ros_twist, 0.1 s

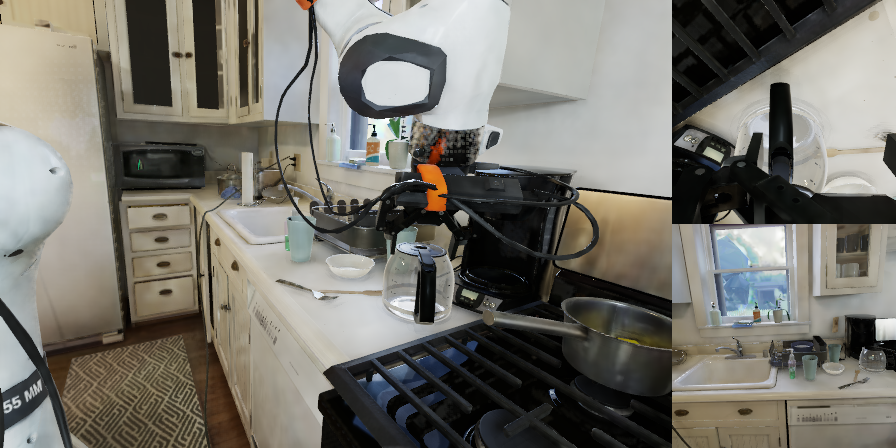R 438 -314 183, 35 16 -92, -40 92 1, 88. Camera -89 -449 344, 85 47 -22, 49 -87 4

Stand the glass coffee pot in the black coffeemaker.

twist: {linear: {x: 0.023, y: -0.049, z: -0.007}, angular: {x: 0.03, y: -0.05, z: 0.15}}
gripper: {position: 0.088}
